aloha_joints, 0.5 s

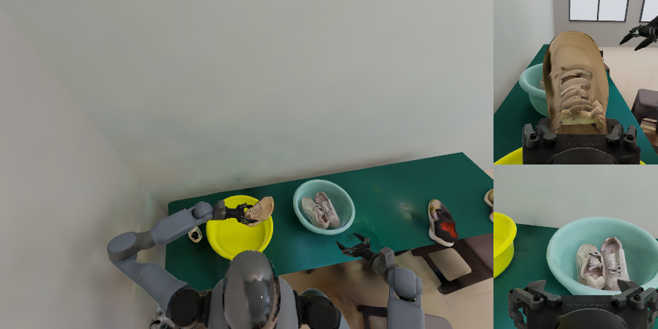R joints -127 51 108 121 49 -35 -52, 300 -456 286, 75 31 -59, 38 -93 -1, 103. L joints 153 31 -106 -109 -71 4 30, 435 -31 264, 13 -92 -38, -99 -14 0, 75. Camera -41 -4 1304, 62 2 -78, 1 -100 -3
[2.676, 0.548, -1.857, -1.894, -1.241, 0.071, 0.517, 0.73, -2.224, 0.890, 1.883, 2.114, 0.856, -0.602, -0.911, 1.00]

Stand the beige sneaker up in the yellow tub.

[2.687, 0.665, -1.773, -1.821, -1.274, -0.056, 0.449, 0.33, -2.224, 0.890, 1.883, 2.114, 0.856, -0.602, -0.911, 1.00]
